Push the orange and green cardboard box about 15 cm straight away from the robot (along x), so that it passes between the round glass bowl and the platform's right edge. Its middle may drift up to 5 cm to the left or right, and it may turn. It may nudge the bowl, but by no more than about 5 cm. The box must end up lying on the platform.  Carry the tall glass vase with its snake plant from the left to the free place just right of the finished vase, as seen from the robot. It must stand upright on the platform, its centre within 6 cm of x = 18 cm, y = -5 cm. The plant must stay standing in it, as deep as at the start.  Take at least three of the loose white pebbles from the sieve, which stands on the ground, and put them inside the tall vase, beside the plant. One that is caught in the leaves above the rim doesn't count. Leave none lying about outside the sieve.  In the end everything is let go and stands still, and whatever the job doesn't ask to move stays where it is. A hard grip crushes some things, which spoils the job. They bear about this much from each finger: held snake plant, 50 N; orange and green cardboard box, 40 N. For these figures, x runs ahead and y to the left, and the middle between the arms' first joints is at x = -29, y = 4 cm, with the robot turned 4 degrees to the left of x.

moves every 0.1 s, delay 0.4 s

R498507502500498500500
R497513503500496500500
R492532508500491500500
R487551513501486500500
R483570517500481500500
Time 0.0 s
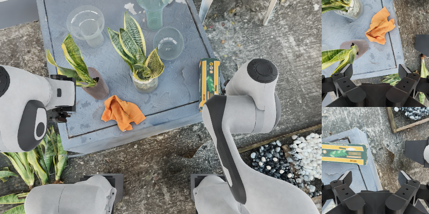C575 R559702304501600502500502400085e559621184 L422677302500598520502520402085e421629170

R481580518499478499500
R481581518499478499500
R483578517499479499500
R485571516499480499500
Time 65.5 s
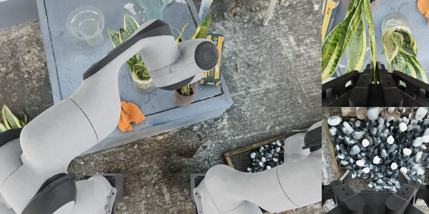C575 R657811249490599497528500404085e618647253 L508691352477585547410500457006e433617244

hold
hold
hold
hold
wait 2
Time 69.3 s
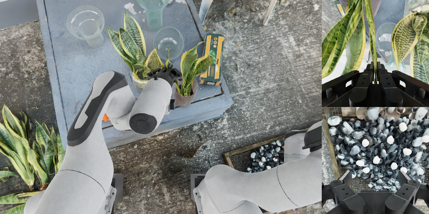C575 R657811249490599497528500404085e618647253 L506690340523559577403521512005e441616205

L480505494503495499495
L480505495502495499495
L480505495502495499495
L482504496502496499495
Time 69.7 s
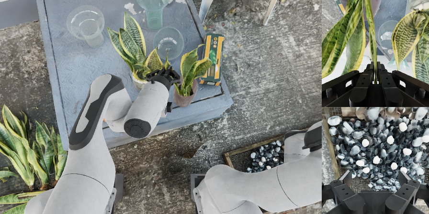C575 R657811249490599497528500404085e618647253 L506690339526556578404522516005e444618202

L485504496502497500495
L489503497502498502495
L493502498501499503495
L496501499
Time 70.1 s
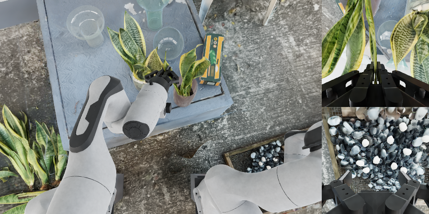C575 R657811249490599497528500404085e618647253 L504691338526555579404524515005e446618201

hold
hold
hold
hold
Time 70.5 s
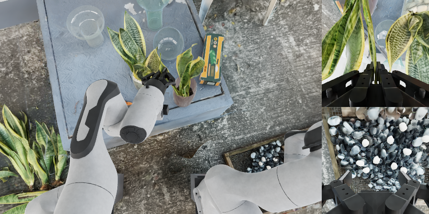C575 R657811249490599497528500404085e618647253 L501691337524554581404524513005e448620198

hold
hold
L502499501
L502499501
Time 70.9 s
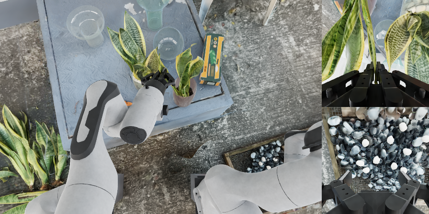C575 R657811249490599497528500404085e618647253 L500691337524554581404524512005e448620197

L503499501
L503499502
L503499502
L503495502
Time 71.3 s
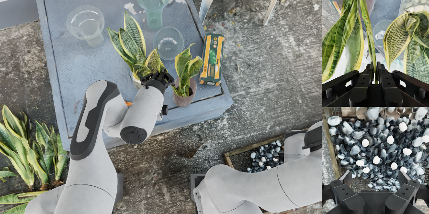C575 R657811249490599497528500404085e618647253 L500692337523554581403522512006e448620197

L503491502501501498494
L503487502502501498494
L503484503503501497494
L502483503505501496494
L502483503506501495494
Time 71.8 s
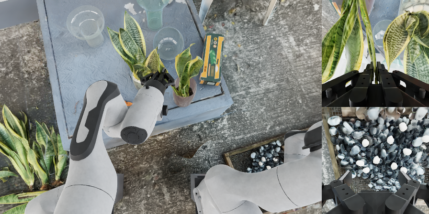C575 R657811249490599497528500404085e618647253 L500691337522554581403521513006e447620197

L502483503507502495494
L500484503507501495494
L499485502507500496494
L499485501506499496495
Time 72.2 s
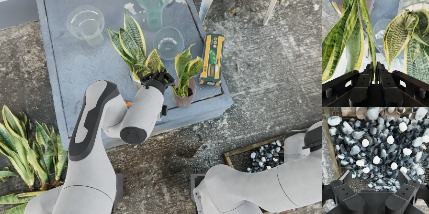C575 R657811249490599497528500404085e618647253 L500691337523554581403521514006e447620196

L499485501506498496495
L499485501506498496495
L499485501505498496495
L499487501504497496495
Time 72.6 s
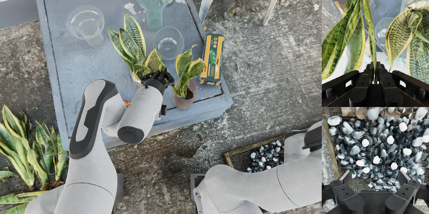C575 R657811249490599497528500404085e618647253 L501690337526552581404521517005e449621197

L500490500502498497495
L501493500501499498495
L501497500
hold
